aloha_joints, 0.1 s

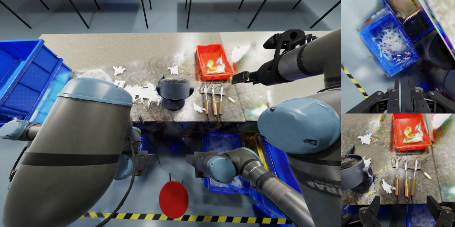R joints -74 -54 -112 -79 83 14, 369 -315 415, 46 -1 -89, 0 -100 1, 87. L joints -2 -76 -136 -59 91 32, 136 573 106, 0 0 -100, 83 -56 0, 20. Camera 77 -6 758, 37 2 -93, 2 -100 -1
[-0.026, -1.323, -2.372, -1.030, 1.596, 0.564, 0.23, -1.283, -0.944, -1.948, -1.380, 1.450, 0.252, 1.00]

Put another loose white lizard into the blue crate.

[-0.040, -1.330, -2.367, -1.027, 1.596, 0.572, 0.23, -1.283, -0.944, -1.948, -1.380, 1.450, 0.252, 1.00]
